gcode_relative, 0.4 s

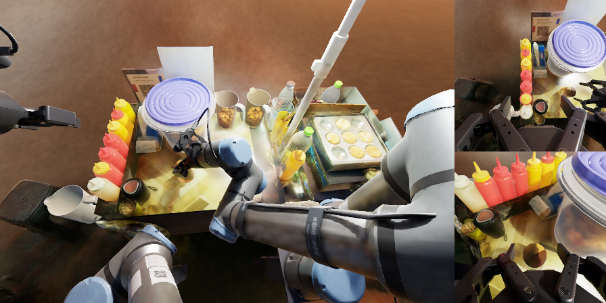R 399 121 157, 35 61 -71, 87 -50 0, 79. L 371 349 412, 49 -2 -87, -2 -100 2, 88. Camera 73 -6 752, 50 -8 -86, -9 -100 3

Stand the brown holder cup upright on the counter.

T1 G91 G1 X-0.2 Y0.6 Z-22.8 A0.1 B-0.1 C0.0 S87.6
